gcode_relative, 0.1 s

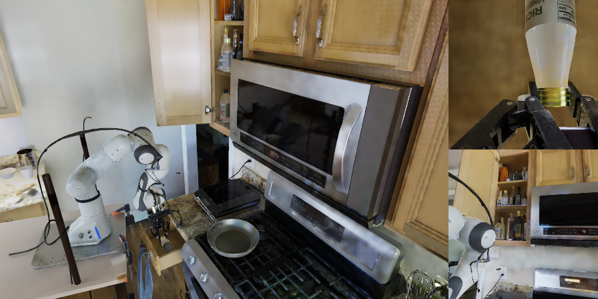R 337 42 -124, 14 -40 -90, -97 -23 -5, 34. Camera 237 -1375 1078, 30 86 -41, 94 -33 0

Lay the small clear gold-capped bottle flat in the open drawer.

G91 G1 X0.0 Y0.0 Z0.0 A0.3 B-0.1 C-0.1 S0.0
